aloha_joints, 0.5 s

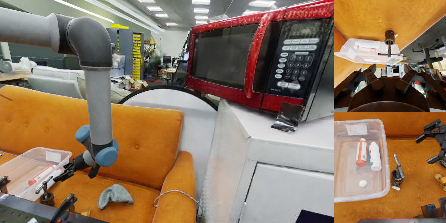R joints -215 4 86 -127 -60 23, 406 29 208, -28 81 -52, -95 -30 4, 85. Camera -121 -559 788, 93 17 -34, 21 -98 8
[-3.754, 0.063, 1.504, -2.213, -1.046, 0.410, 1.00]

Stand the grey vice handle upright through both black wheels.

[-3.758, 0.052, 1.515, -2.220, -1.047, 0.413, 1.00]
